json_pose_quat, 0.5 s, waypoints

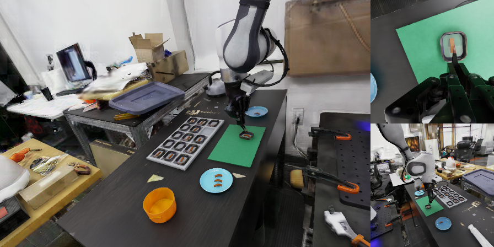R 443 -98 65, -5 1 -100, 31 95 0, 10. Camera 225 530 450, 54 -70 -47, -84 -50 -22
{"arm": {"position": [0.443, -0.098, 0.065], "rotation": [0.025, -0.156, -0.987, -0.003], "gripper": 0.010}}

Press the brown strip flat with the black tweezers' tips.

{"arm": {"position": [0.439, -0.098, 0.056], "rotation": [-0.003, -0.154, -0.988, -0.003], "gripper": 0.000}}
